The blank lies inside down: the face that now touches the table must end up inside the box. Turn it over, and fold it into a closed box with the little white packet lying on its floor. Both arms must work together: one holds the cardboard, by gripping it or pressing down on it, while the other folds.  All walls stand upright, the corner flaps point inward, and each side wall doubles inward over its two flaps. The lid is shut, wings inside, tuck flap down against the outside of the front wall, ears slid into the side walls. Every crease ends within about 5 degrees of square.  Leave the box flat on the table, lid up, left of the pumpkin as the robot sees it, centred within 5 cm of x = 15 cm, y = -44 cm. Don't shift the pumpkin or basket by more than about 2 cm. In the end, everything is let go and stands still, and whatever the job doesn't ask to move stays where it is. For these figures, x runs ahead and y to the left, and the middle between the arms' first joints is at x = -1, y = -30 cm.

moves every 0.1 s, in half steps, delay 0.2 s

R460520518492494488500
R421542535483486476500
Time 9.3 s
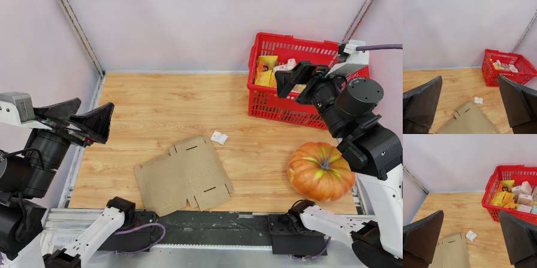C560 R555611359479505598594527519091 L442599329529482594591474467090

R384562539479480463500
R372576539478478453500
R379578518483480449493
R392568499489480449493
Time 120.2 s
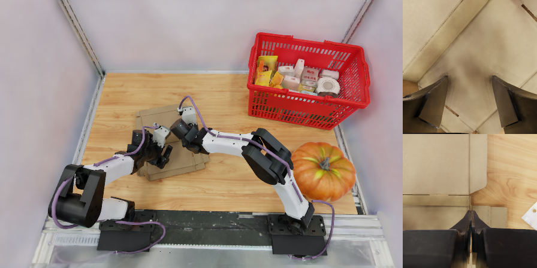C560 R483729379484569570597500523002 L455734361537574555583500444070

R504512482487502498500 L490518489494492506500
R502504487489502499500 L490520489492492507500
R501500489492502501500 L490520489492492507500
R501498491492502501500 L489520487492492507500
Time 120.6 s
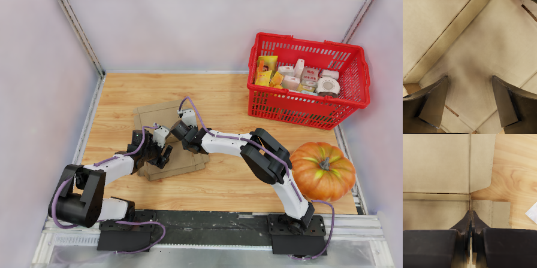C560 R483732377484573567597499524002 L455734361537574555583500444070

R499496492494502500500 L490520489492492507500
R499494492494502502500 L489520487492492507500
R498494494 L489520487492492507500
R497494497 L487520487492492507500
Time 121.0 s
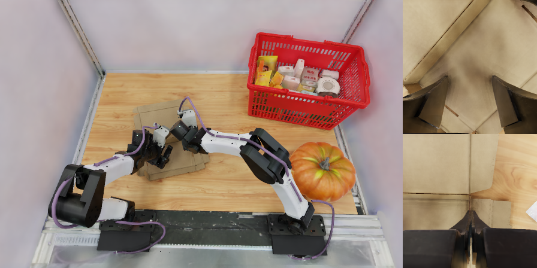C560 R484733376485574566597499523002 L455734361538574556583500444070

R497492499 L487520487492492507500
R496492501 L487522486492492507500
R496492501 L487522486492492507500
R494490502 L487522486490492508500
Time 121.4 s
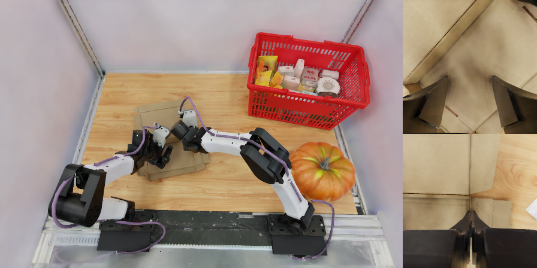C560 R484733376486575564597499523002 L455734361538574556583500444070

R494490502 L487524486490492508500
R495490504 L487524486490492508500
R494492502 L487522486492492507500
R497492503503500501514 L487520486492492507500
R497492503503500501508 L487520486492492507500
R495490504503500503506 L487522486490492508500
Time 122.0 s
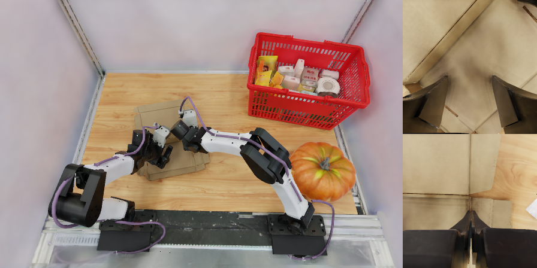C560 R485734375486576563597499523004 L455734361538574556583500444070

R483484512507500508500 L487524486490492508500
R484484514507500508500 L487524486490492508500
R484484514507500508500 L487522486492492507500
R486484513507500508500 L487520486492492507500
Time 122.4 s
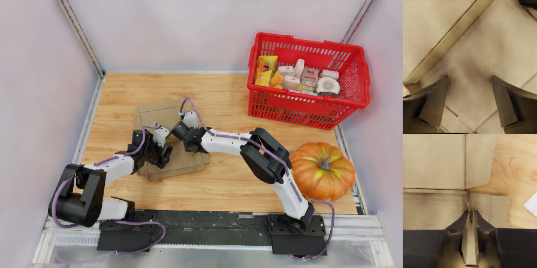C560 R486734374488578562597497523010 L455734361538574556583500444070

R487482511497502505500 L487520486492492507500
R491480510485504501500 L487522486490492508500
R494478506476506498500 L487524486490492508500
R502492499468506492500 L486524484490492508500
R522524490468506487490 L487522486490492508500
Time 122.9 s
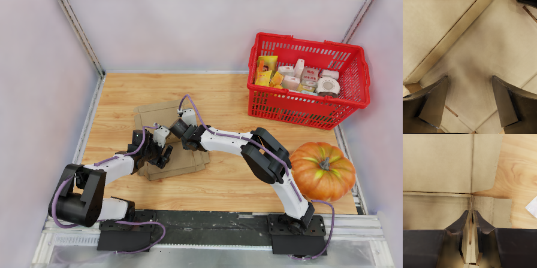C560 R481727376484577562597502523010 L455734361538574556583500444070

R534546482471504484490 L487522486492492507500
R535548478478504484495 L487522486490492508500
R524538483485502488500 L487522486492492507500
R518532490489502491500 L485522486490492508500
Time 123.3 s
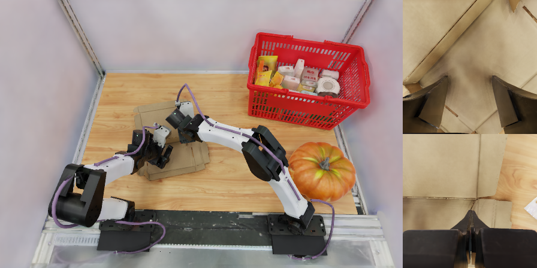C560 R482727376486583555598502522000 L455734361538574556583500444070

R513528494492502494500 L487522486490492508500
R511524494494502494500 L487522486490492508500
R508514499 L487522486492492507500
R504506499511502501500 L487520486492492507500
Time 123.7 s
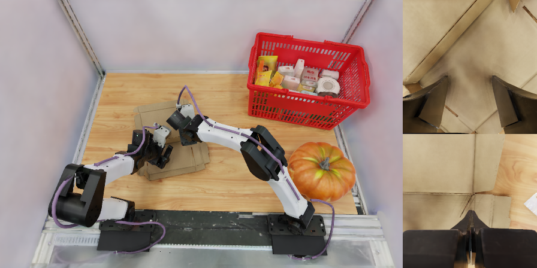C560 R483730375489585551598500522000 L455734361538574556583500444070

R502500499525502506500 L487522486492492507500
R501500497537502509500 L487522486490492508500
R501488497546502512500 L487524486490492508500
R500500500500500500500 L487522486490492508500
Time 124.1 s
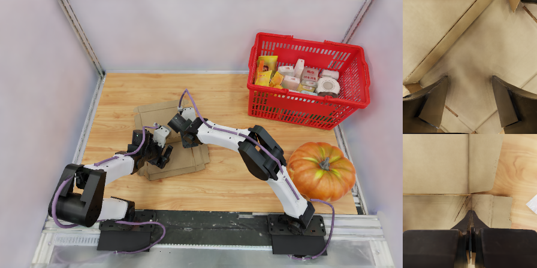C560 R485735374490584553598498521000 L455734361538574556583500444070

R500500500500500500500 L487522486492492507500
R494500506490500495500 L487520486492492507500
L487522486492492507500
R509504490 L487522486490492508500
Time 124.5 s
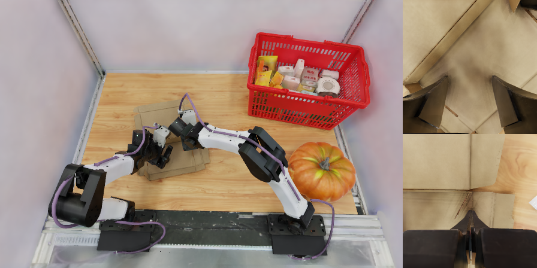C560 R483734375489583555598500521000 L455734361538574556583500444070

R504502492 L486524484490492508500
R501502496 L487524486490492508500
L487522486490492508500
L487522486490492508500
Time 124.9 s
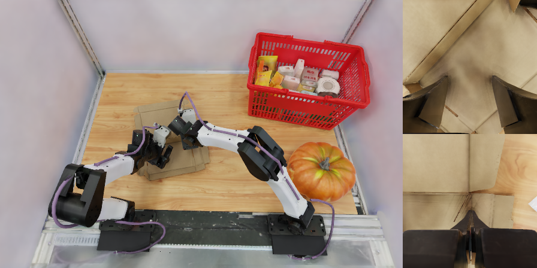C560 R484735374490584553598498521000 L455734361538574556583500444070

L484504491495488504488
L482486496499486503488
R503478501 L470490491497476503476
R505456503498502501500 L460494488496466501485
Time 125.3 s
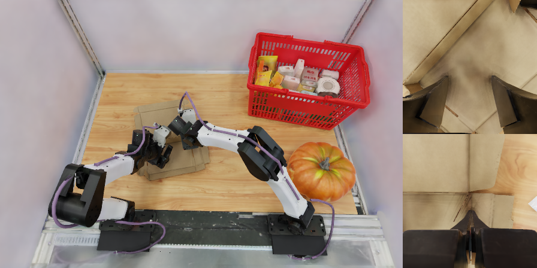C560 R484735374490584553598498521000 L455734361537574556583500445060

R505436503 L453494491501460502475
R502414506 L448494496503454501485
R500424506 L454502501503462503489
R504440505 L464512506501470504500
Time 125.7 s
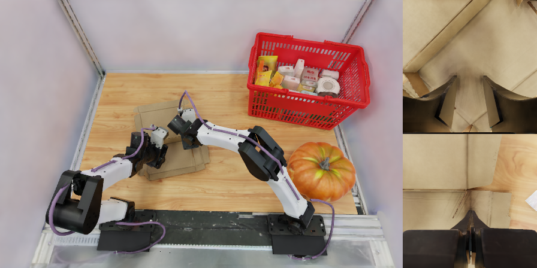C560 R485732373492585551598497521000 L452734358533575558588498453031

R499452503503502503520 L471516508501478504500
R492456503503502503520 L473520507500480506500
R482456504504502505538 L472522505500482506500
R480462505504502505522 L473524503501484508500
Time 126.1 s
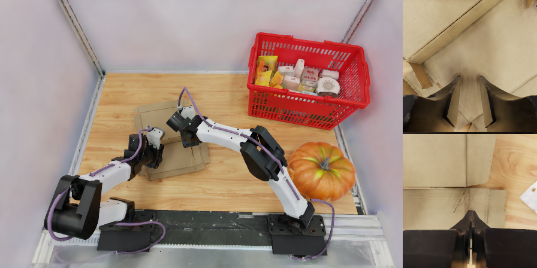C560 R485729373493586550598496520019 L451734359531573561591497458031

R488474502503502503515 L472524499498484507500
R494486500 L473522494494484508500
R497504499 L472524491492486509500
R496512501 L471524489491486510500
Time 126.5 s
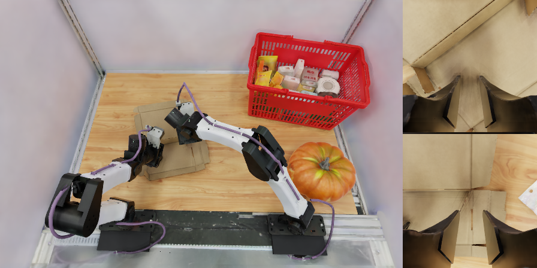C560 R483725374491585552598498519040 L451734361531570564591498458031

R495518504 L471522489491486510500
R495518504 L471522489491486510500
R497522503 L471522489491486510500
R499524503 L471522489491486510500
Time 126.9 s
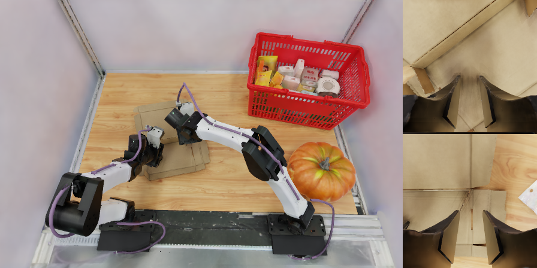C560 R483725374491585552598498519040 L451734361531570564591498458031

R499528503 L471522489491486510500
R501532502 L473522488491486510500
R501532502 L471522489491486510500
R501524502 L471522489491486510500
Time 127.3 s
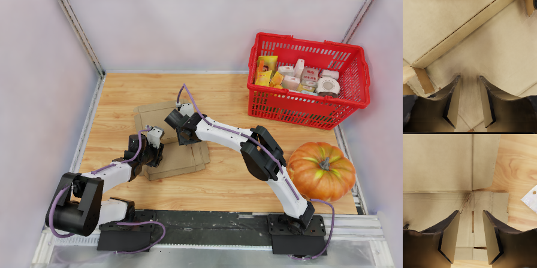C560 R483727375491585552598499519040 L451734361531570564591498458031

R501518502 L473522488491486510500
R501512502 L471522489491486510500
R503512501 L471522489491486510500
R503512501 L471522489491486510500
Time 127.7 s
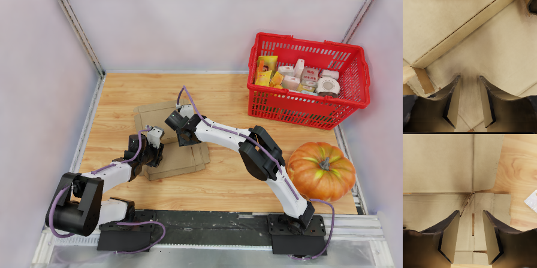C560 R483729375491585552598499519040 L451734361531570564591498458031

R503512501 L473522488491486510500
R503510501 L473524488491486510500
R503508501 L471522489491486510500
R502504499 L471522489491486510500
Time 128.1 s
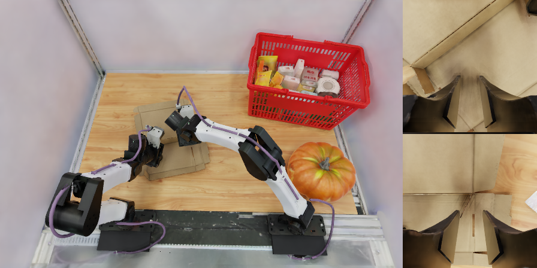C560 R483730375491585552598499519040 L451734361531570564591498458031

L471522489491486510500
L473522488491486510500
L471522489491486510500
L471522489491486510500
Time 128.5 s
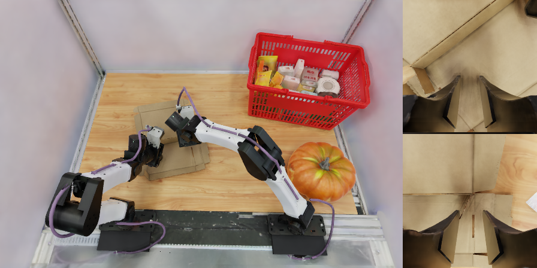C560 R483731375491585552598498519040 L451734361531570564591498458031

R501498502502500499490 L475524487491486510500
R501498504500500500490 L477522489491486510500
R501498504501500502483 L480524490491486510500
R503496503499500503489 L482524489491486510500
R503496503499500503485 L482522491491484510500
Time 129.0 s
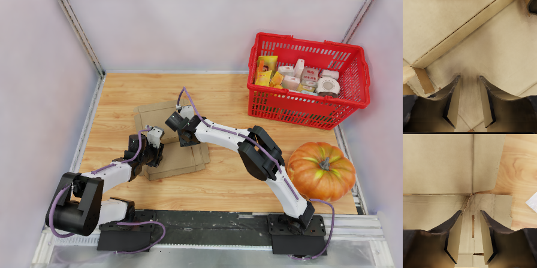C560 R483731375491585552598498519028 L451734361531570564591498458031

R503494503499500503491 L484524489491484510500
R501492502499498503489 L484524489489486510500
R501492502499498503494 L483524487488486508500
R499492503 L483522487488488508500
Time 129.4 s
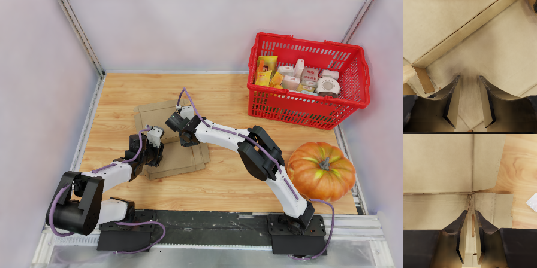C560 R483731375492585552598498519011 L452734361530569566592499460031

R499492503 L483522487488488508500
R499492503499498503495 L482522485488488508500
R499492503499498503495 L482522485488488508500
R498492501 L482522485488488508500
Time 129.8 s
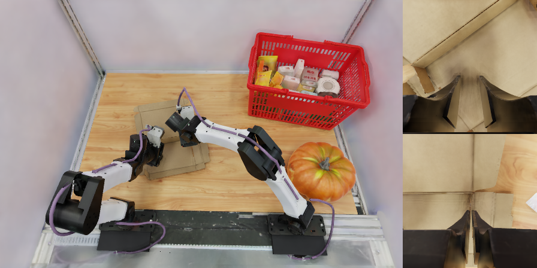C560 R483731375492585552598498519002 L452734362530569566592499460031

R498492501 L482524485488488508500
R498492501 L482524485488488508500
R498492501 L482524485488488508500
R498492501 L482522485488488508500
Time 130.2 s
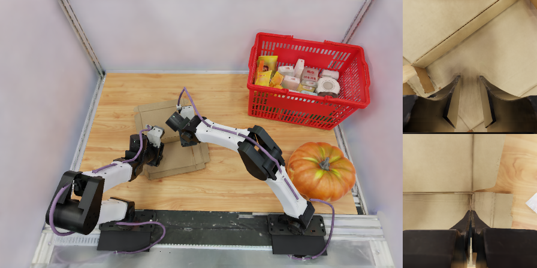C560 R483731375491585551598498520002 L452734362530569566592499460031

R498492501 L482522485488488508500
R499494496513500502500 L482524485488488508500
R498496494525500504500 L482524485488488508500
R499498492534500507500 L482522485488488508500
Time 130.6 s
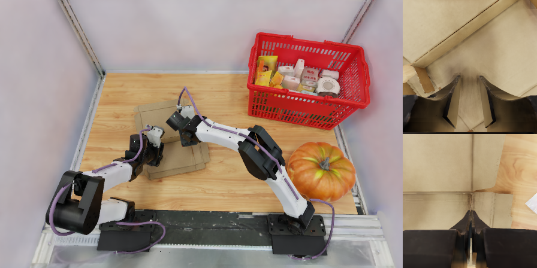C560 R483731375491585551598499520002 L452734362529569566592499460031

R499498496542502507500 L482522485488490508500
R497500497544504506500 L482522485488490508500
R497498497544504506500 L482522485488490508500
R497496497533504504500 L482522485488490508500
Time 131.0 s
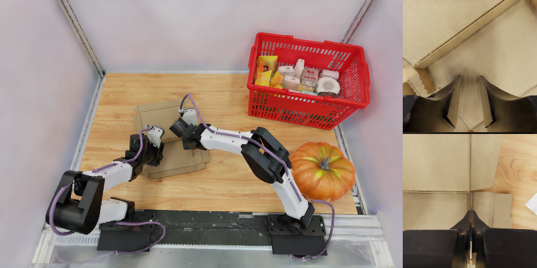C560 R484732374486576563598500521001 L452734362530569566592499460031

R496494499522504501500 L482522485488490508500
R496492499513504500500 L482522485488490508500
R496492499509504501500 L482524483488490508500
R496492501509504501500 L482524483488490508500
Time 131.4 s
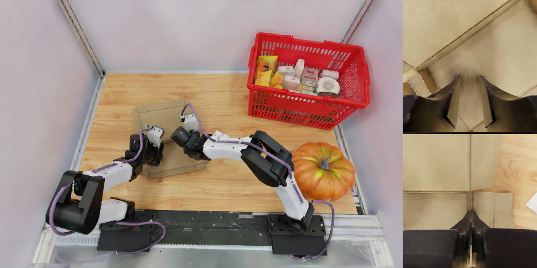C560 R484733374485569571598500521001 L452734362530569566592499460031

R496492499509504501500 L482524485488490508500
R498492501508504499500 L482524483488490508500
R498490501506502500500 L482524483488490508500
R498492501 L482524483488488508500
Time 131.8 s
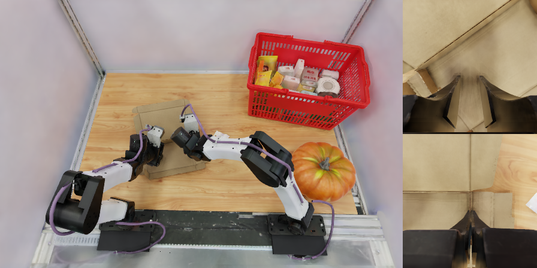C560 R484733374486568572598499520001 L452734362530569566592499460031

R498492501 L482524483488490508500
R498492501 L482524483488490508500
R498494501 L482524483488490508500
R498494501 L482524483488490508500
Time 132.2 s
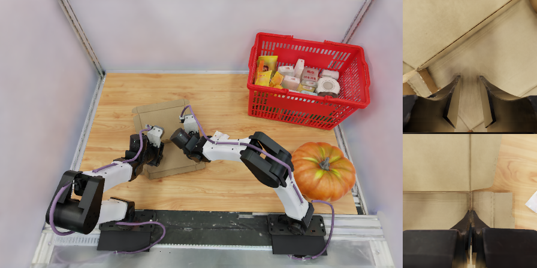C560 R484733374486567573598499520001 L452734362530569566592499460031

R498494501 L482524483488490508500
R498494501 L482524483488490508500
R498494501 L482524483488490508500
R498496501 L482524483488490508500
R498496501 L482524483488490508500
R498496501 L482524483488490508500
R498496501 L482524483488490508500
R498496501 L482524483488490508500
R498496501 L482524483488490508500
R498496501501500502515 L482524483488490508500
R498496501501500502515 L482524483488490508500
R498496501501500502513 L482524483488490508500
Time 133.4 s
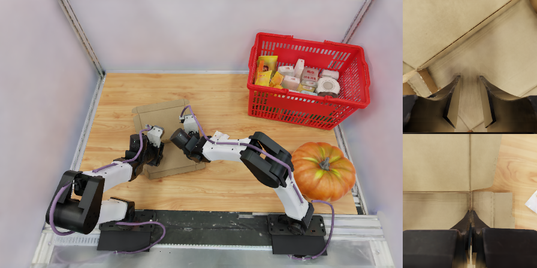C560 R484733374487566574598498519002 L452734362530569566592499460031

R500506500 L482524483488490508500
R506520498 L482524483488490508500
R508524497494500496500 L482524483488490508500
R506522498494500496500 L482524483488490508500
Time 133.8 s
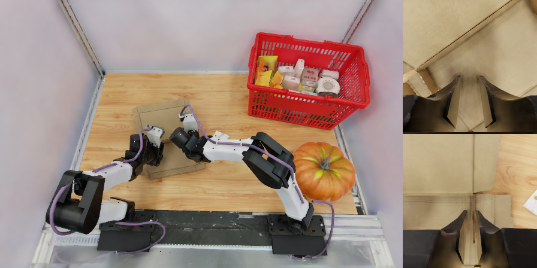C560 R483729374485564575598500519015 L452734362530569566592499460031

R506522498494500496500 L482524483488490508500
R506522498494500496500 L482524483488490508500
R508492487494500496500 L482524483488490508500
R509462476494500496500 L482524483488490508500
R517452456487502511505 L482522483488490508500
R518440441480504528505 L482524483488490508500
R525442430475506544509 L482524483488490508500
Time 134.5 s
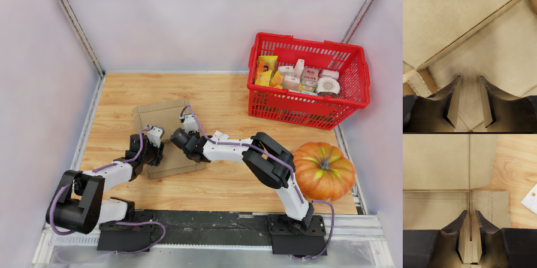C560 R486730372489568573598496519016 L452734362530569566592499460031

R535462423470506550506 L482524483488490508500
R540490430468506549509 L482524483488490508500
R531502441469506546505 L482522483488490508500
R520500459475506544500 L482522483488490508500
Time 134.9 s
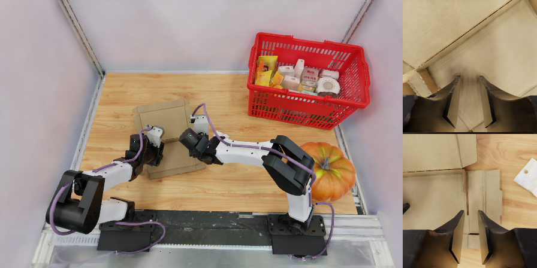C560 R492724361478573565597516515025 L452734362530569566592499460031

R503488478485506537500 L482524483488490508500
R496484482488504534506 L482524483488490508500
R495482485491502528506 L482524483488490508500
R501486485490502527500 L482522483488490508500
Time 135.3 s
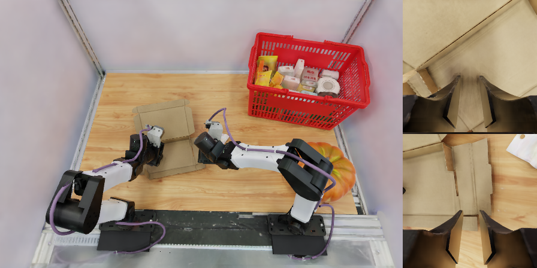C560 R497726356470576558595530509030 L452734362530569566592499460031

R506486485491502524500 L482522483488490508500
R504486486493502523500 L482524483488490508500
R502486487493502523500 L482524483488490508500
R502486489494502521500 L482524483488490508500
